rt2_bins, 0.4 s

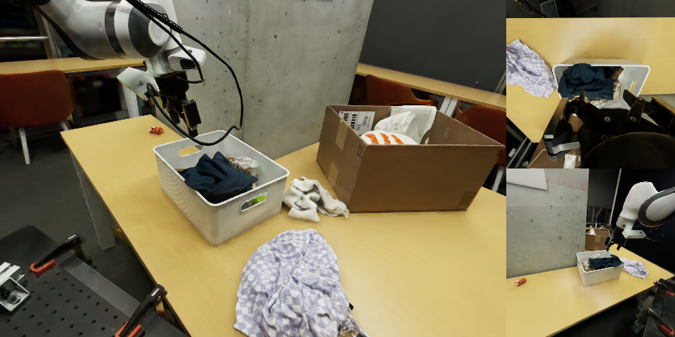R 654 81 300, 20 -4 -98, 28 96 2, 89. Camera 159 -423 616, 74 43 -52, 53 -84 7

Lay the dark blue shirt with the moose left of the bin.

0 135 127 125 130 126 126 0
